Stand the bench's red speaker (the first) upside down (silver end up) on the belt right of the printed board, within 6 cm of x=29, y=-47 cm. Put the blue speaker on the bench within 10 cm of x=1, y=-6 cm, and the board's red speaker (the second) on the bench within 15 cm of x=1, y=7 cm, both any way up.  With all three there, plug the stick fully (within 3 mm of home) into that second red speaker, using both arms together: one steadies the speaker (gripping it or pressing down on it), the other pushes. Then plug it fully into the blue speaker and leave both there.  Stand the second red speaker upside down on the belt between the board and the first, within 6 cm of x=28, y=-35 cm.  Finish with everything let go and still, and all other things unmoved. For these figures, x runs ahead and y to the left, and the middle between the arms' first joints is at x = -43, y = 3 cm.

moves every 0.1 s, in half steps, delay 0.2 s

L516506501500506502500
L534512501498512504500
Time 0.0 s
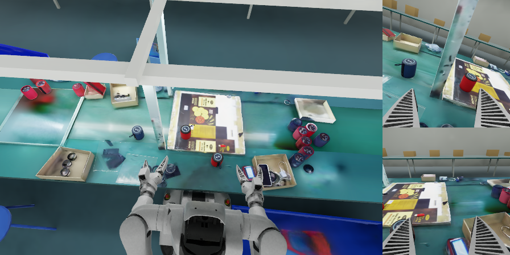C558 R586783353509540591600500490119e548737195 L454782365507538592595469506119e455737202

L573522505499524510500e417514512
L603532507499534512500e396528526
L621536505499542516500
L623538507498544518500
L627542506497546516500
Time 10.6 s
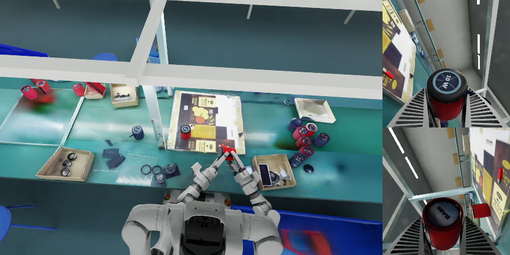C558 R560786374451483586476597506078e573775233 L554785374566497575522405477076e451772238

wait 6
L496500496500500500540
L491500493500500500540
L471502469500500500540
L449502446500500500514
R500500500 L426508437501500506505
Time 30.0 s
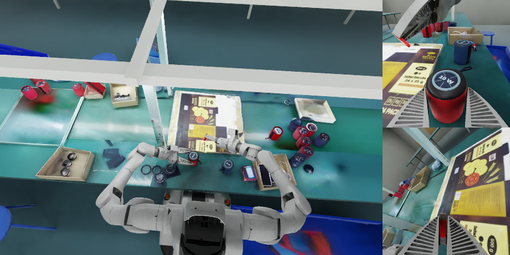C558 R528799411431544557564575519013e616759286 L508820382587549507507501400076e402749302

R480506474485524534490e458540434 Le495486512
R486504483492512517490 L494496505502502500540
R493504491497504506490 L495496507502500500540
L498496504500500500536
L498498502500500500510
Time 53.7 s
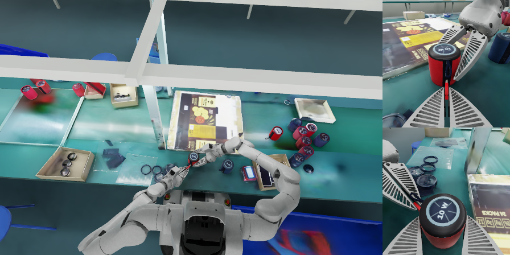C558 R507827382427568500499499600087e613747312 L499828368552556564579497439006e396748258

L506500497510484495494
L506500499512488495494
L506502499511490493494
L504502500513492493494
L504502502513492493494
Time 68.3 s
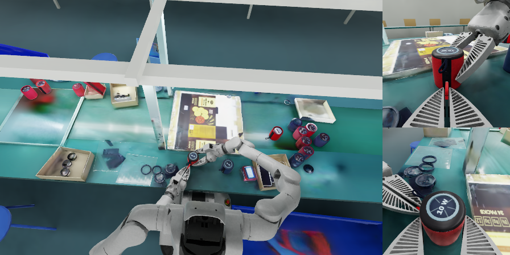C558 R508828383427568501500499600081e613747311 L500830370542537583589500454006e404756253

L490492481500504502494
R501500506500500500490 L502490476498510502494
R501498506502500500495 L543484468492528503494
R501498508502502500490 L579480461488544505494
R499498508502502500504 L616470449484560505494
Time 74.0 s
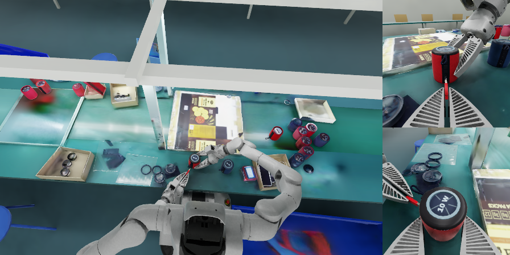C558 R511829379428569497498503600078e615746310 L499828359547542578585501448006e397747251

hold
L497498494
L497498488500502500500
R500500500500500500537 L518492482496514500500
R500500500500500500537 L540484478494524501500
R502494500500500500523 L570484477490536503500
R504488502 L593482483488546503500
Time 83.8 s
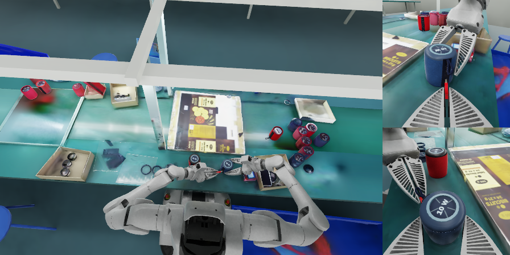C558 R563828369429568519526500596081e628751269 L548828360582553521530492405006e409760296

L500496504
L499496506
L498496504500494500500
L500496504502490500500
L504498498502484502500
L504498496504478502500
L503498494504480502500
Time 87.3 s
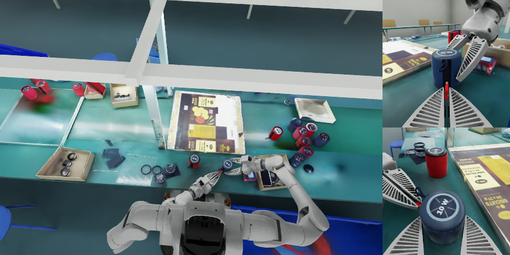C558 R563828369429568519526500596081e628751269 L550829358571536561565501424006e416769271

L502504496
L502504496
L502504496
L502504496
L500504496
L500504496
L500502496
L500502498
L502502500
hold
L504502502
L506502503
L507502505
L507502505
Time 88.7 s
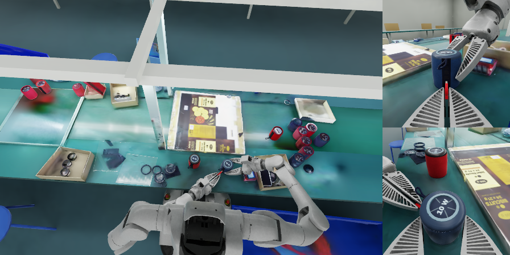C558 R563828369429568519526500596081e628751269 L551829358570533563566501425006e418770269

L504502504
L504502504498500502500
L502502502
hold
hold
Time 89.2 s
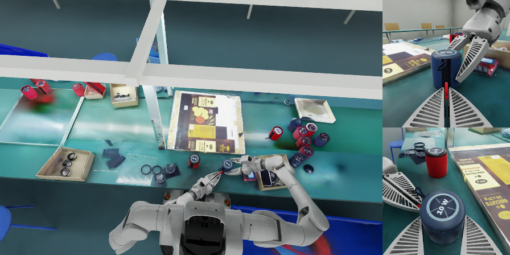C558 R563828369429568519526500596081e628751269 L552829359570534563566501425006e419771270

hold
L502502502
hold
L502502502502500498500
hold
L502502502
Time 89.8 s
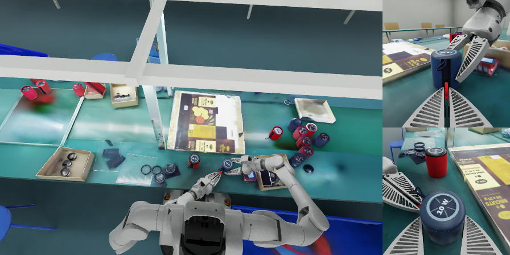C558 R564828370429568519526500596081e628751269 L552830359570534563567501425006e419771270

L502502502
L502502502502500498500
hold
hold
hold
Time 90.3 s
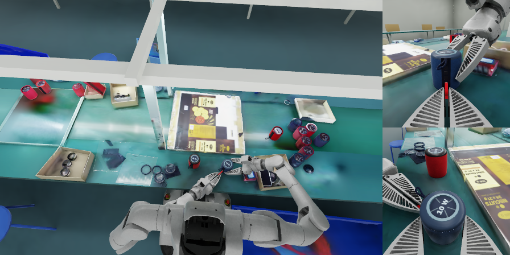C558 R564828370429568519526500596080e628751269 L552830359570532563567500425006e419771270

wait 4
L500498502498500502500
hold
L502496502496500504500
L500496502
L500494502498502502500
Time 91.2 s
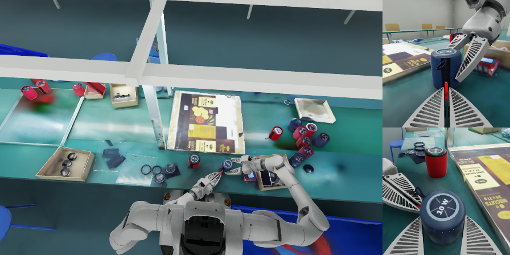C558 R564828370429568519526500596080e628751269 L552830359570534563567501426006e419771270

L500494502
L502494502
L502496502
L500496502
L500496502
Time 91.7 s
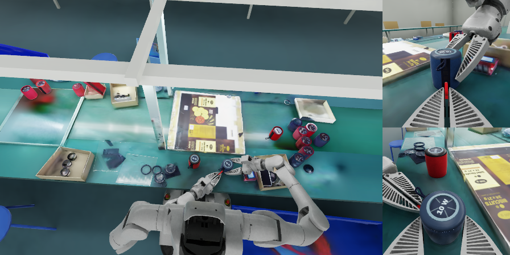C558 R564828370429568519526500596080e628751269 L552830359570536562566501425006e419771270

L502496502
L502496502
L500496502
L500496502
L502496502
L502496502
L500496502
L500496502
L502496502
L502496502498500500514
L500496502498500500506
L500496502
L498496504
L498496504
L500496504
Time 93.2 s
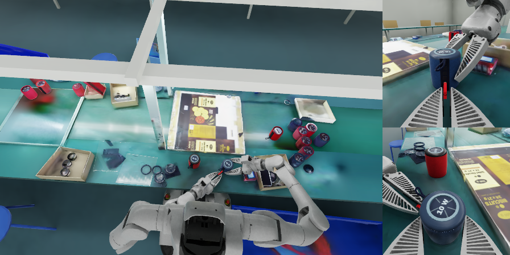C558 R564828370429568519526500596080e628751269 L552830359570536562566501425013e419771270

hold
L498500500500500500511
L496502498500500500511
L487500489500498500507
L478498480
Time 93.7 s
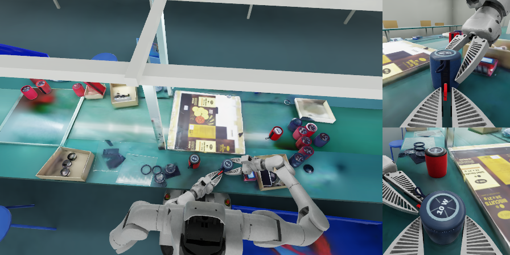C558 R564828370429568519526500596080e628751269 L552829359570536562566501425021e418770270

L463478469
L454460462
R498498500500500502538 L439444467498500502513
R500496500500500502538 L426440477494498505512
R506472497500500500525 L407448494491496509531
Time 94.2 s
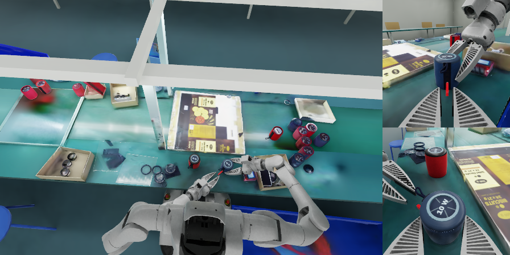C558 R564828370429568519526500596087e628750269 L545822354569535563567501426025e411765266

R514448495500500500505 L394460504487494513525
R523426492 L386466510485492515539e438412482
R529416487 L390470508485494515528e449412473
R523434488 L398478501483494512537
R517460486 L404482501483494512524
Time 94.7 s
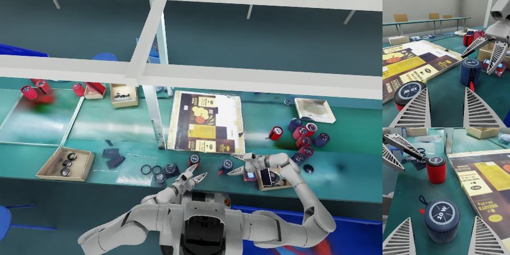C558 R568813370429567520527499596118e632744268 L516807361561547564572501431080e394744263

R507482489e497506492 L424500507487496511527
R501494494e489522493 L445518511489496509517
R493504493 L471528517492498505511
R496500498 L492532517
L501520512
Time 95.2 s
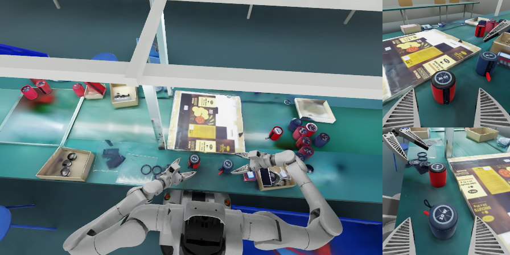C558 R570808368429568519526500596118e634740266 L499805364555556562575500433117e388733259

L499504508
L496500504
L496500502
L496500504
L496500504
L498500502
L498500502
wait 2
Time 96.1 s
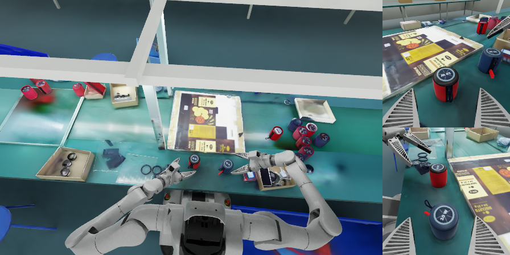C558 R570808368429568519526500596118e634741266 L499808365555557561575500433119e389735262

hold
L511514513
L524528526
L535536551
L540542565
L532532563504498502495
L525520556504498502495
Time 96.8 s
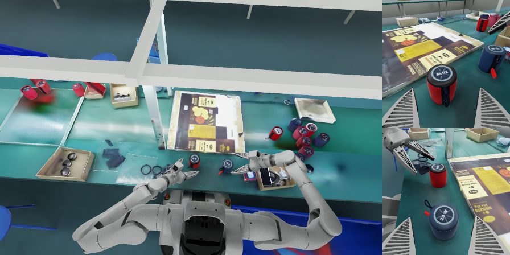C558 R570808368429568519526500596118e634741266 L507818370555558560574498433119e392743269

L519514536502498500490
L515510529502498500490
L507506513500500500490
L500500504500500500490
L498498496500500500490
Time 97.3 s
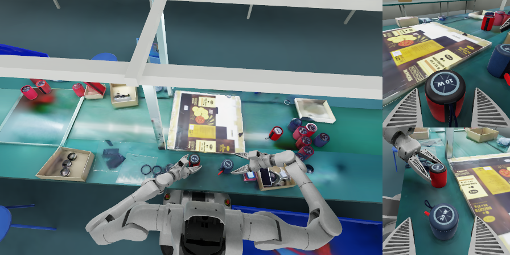C558 R570808368429568519526500596118e634741266 L511821379554557562575500434102e397751276

L497498494498500500490
L500496496500500500490
L502500496498500500490
L502502496498502500490
L502500498500502500490
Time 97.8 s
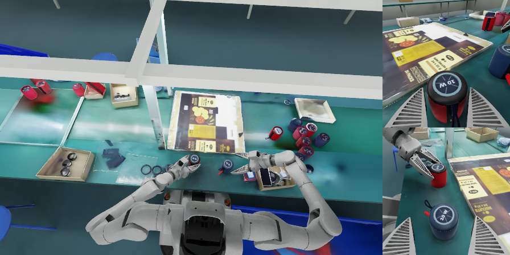C558 R570808368429568519526500596118e634741266 L510821379554557562575500434082e397751276

L502500498500500500490
L502500498500500500495
L502500500500500500495
L502500498500500500495
L502500498500500500505
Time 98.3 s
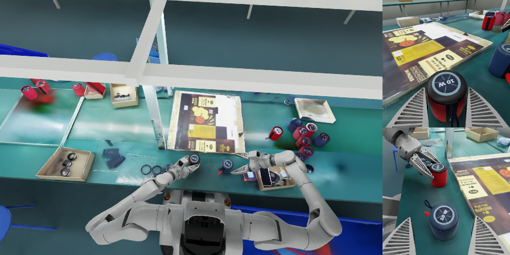C558 R570808368429568519526500596118e634741266 L510821378554557562575500434078e397751277

R500492502495508509500 L502486498500500500490
R500486504492516517500 L500472500
R504478504479532532500 L506448503495498492490
R507472505470544543500 L514434501493496487490
R511472507464550547500 L539438504485492467490
R509474505463552552500e473538448 L559448505476488452490
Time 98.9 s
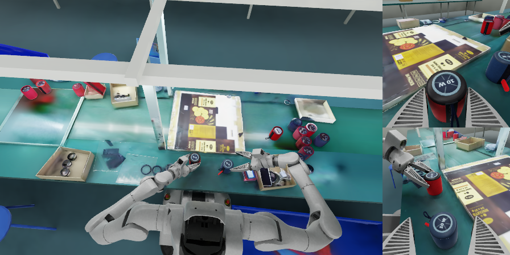C558 R570800370421554527543518589118e632744262 L512812379556557561576495435078e398752275

R508474503463552552500e466544439 L569456512470484440490
R506476499463552554500 L574452517470482434490
R503480492463552554500 L572454521468480433490e575568461
R503486484461552552500 L570454522468480435490e585566462
R499492472461552552500 L572454519468480435490
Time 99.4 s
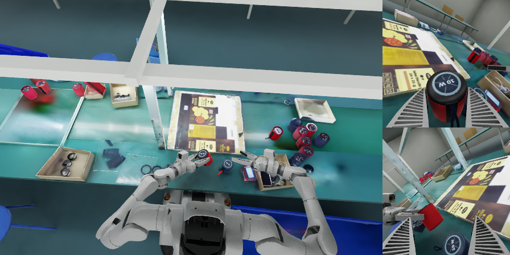C558 R572788374420527553557563553118e623752248 L528802379573540556568444452078e409763269

R497496464463552554500 L574454519468480433490
R498500460463552554500 L574456517468480433490
R501498462463552554500 L572456517468480433490
R503496464465550551500 L568458516468480435490
R509492471466552549500 L564462518468480439490
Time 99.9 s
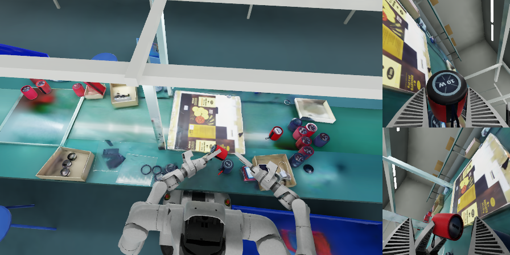C558 R572784370438515577536593510118e606759227 L545793382579515560534408479078e428774262

R510496477475540536500e401484429 L545472514476486454490
R506502481482528526500e428486454 L527480512483490467490
R507504491491514513500 L511490509493494485490
R506506495496506504500 L504496504497498494490
R504506500 L496498502
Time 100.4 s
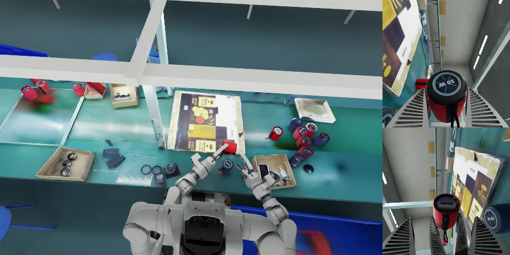C558 R573781364460516590503599484118e585757209 L558786385574498567497400500078e445778257

R504506500
R502506500 L498498502e508500495
R502506500 L498498502e508500495
R502504500
hold
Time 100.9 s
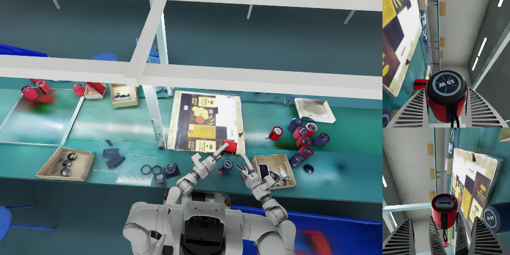C558 R573781364461516591501599483118e583757208 L558785385574497567495400501078e447779257

hold
hold
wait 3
R492504519
R483508538
R476508566
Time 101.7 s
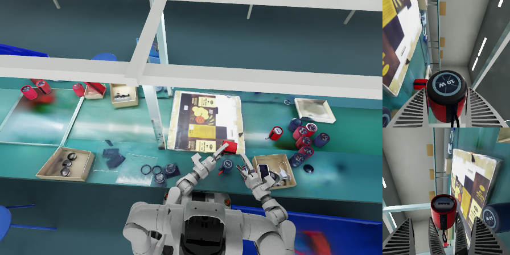C558 R572782365461517591501598482118e583758210 L558785385574497567495400501078e447779256

R472510585
R477504580502500498489
R486500568502500498489
R492500545502500500460
R495500531502500500460
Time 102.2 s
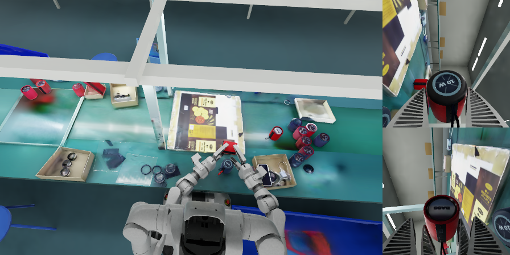C558 R566785379461518590501598481110e584766219 L558785385574497567495400501078e447778256

R499500514502500500460
R505498506502502498460
R506498499502502498460 L504498498
R508498497500500500460 L504498498
R506498499
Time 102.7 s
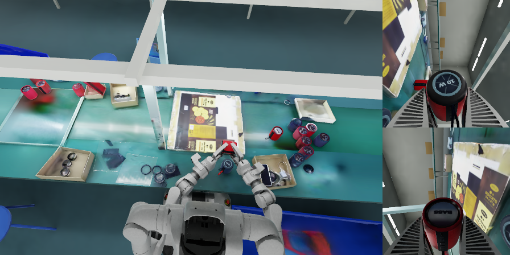C558 R564785384461517590501598482077e584769224 L557786386574497568495400501078e447778256

R504498500
hold
hold
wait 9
L498500498500498500540
L496500496500498500540
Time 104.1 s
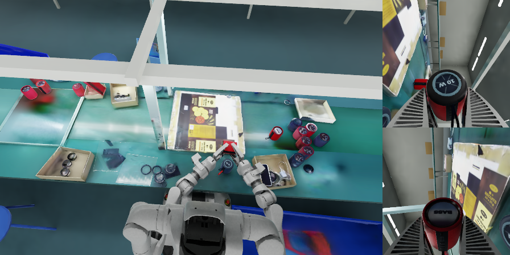C558 R565785384461517590501598482077e584769224 L558785385574497567495400501078e447778256

L476502480500500500531
L458504464500500500509
R500500504500500496490 L441506443
R505500506 L433506428
R526506524500496474490 L448508438
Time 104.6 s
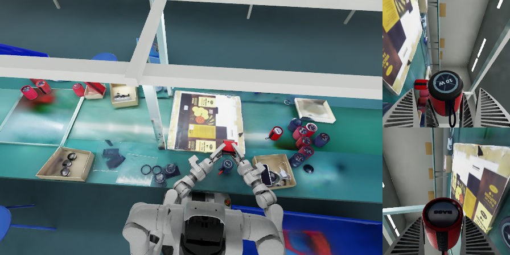C558 R565785384461517590501598482077e585769225 L552785381573497568495400501119e444777251

R546512542498494456490 L468510455
R566514562496490438490 L484504477
R577516573495488428490 L495502490
R584512579495486422490 L500500496
R584512579495486422490
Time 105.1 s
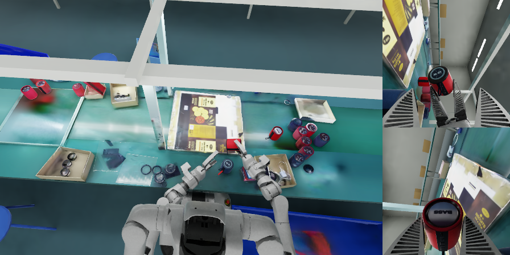C558 R578790394467535587541589479077e598768237 L542786371573497568495400501119e436771241

R584512579495486422490
R588510580495486422490
R592506582495486420490
R596504584497488420490
R598506583498490430490
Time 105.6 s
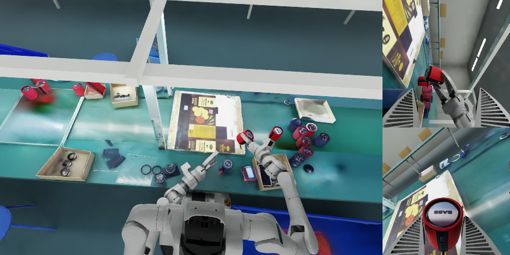C558 R596796410485556582586549483077e617763259 L542786371574497568495400501119e436771241

R598508585498492440490
R592526582501496464490
R584540579502498482490
R564556558503500494490
R544558544
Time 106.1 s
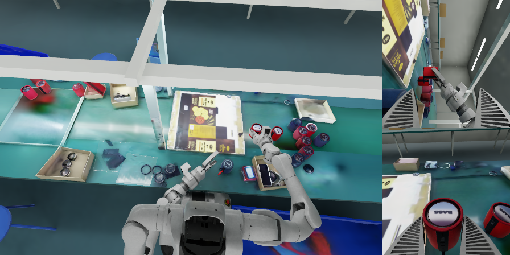C558 R618806428507561579599502490077e622756279 L542786371574497568495400501119e436771241

R522554526
R509546513e475522510
R503526506
R500518502
R502508502
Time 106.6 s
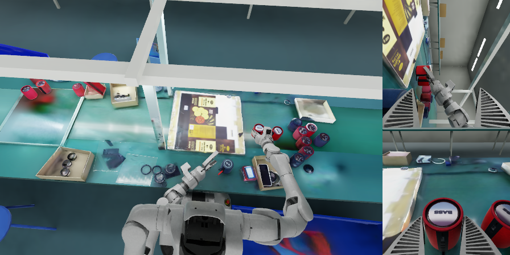C558 R625820436508560580599501490077e618760284 L542786371574497568495400501119e436771241

hold
R500500500500500498538
R500500500500500498538
R500500500500500500535
R500500500500500500508
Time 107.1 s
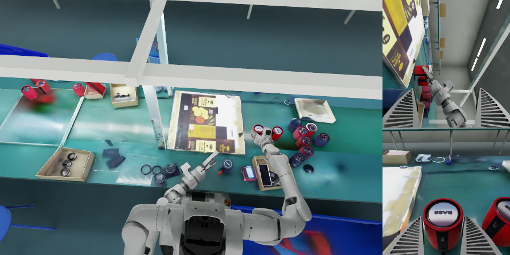C558 R625821436508560580599501490106e617760284 L542786371574497568495400501119e436771241

hold
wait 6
R500488498
R499476494
R499450486
R498434478
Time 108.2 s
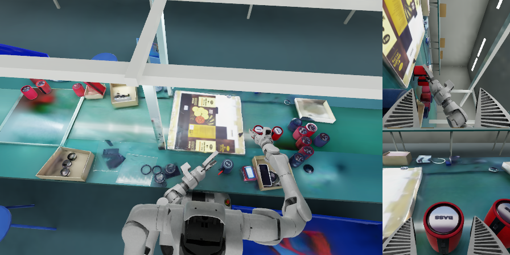C558 R625819436508559580599501490114e617760284 L542786371574497568495400501119e436771241

R498426476
R498428474
R498450480
R499470484e504496498
R499490490e498504500
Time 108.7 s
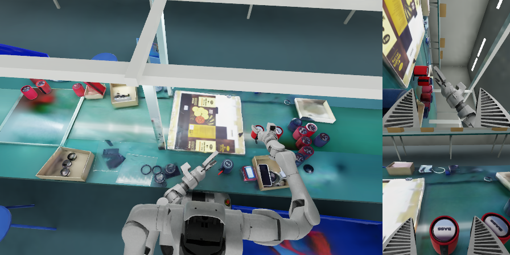C558 R625800432508559581599501489114e622755281 L542786371574497568495400501119e436771241

R497502494
R499506494
R500506496
R500504496
hold
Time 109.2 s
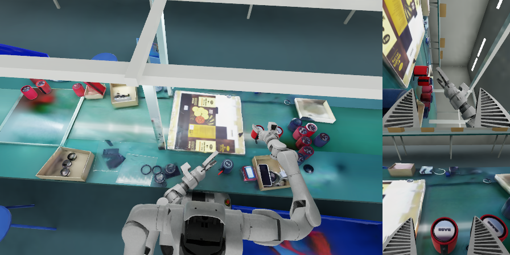C558 R625798431508559580599501490114e623755281 L542786371574497568495400501119e436771241

hold
hold
hold
hold
hold
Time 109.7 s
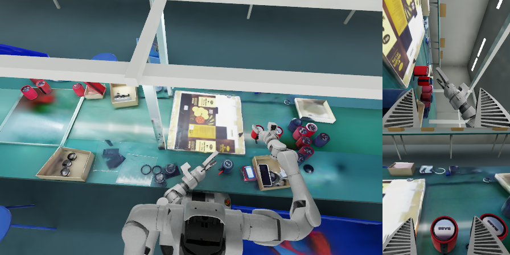C558 R625799431508559580599501490114e623755281 L542786371574497568495400501119e436771241

hold
hold
hold
hold
hold
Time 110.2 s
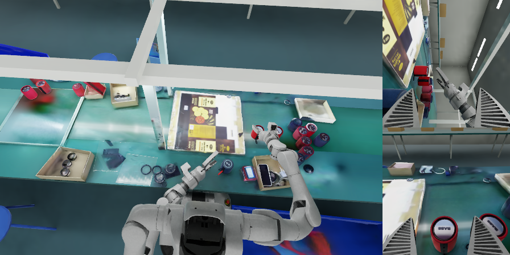C558 R625799431508559580599501490114e623755281 L542786371574497568495400501119e436771241

hold
hold
hold
hold
hold
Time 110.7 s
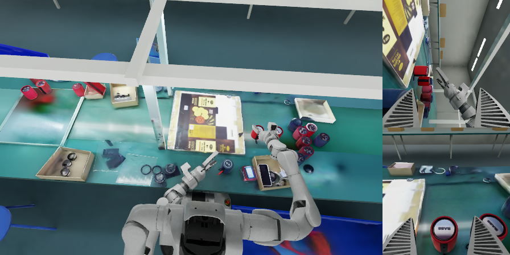C558 R625799431508559580599501490114e623755281 L542786371574497568495400501119e436771241

done
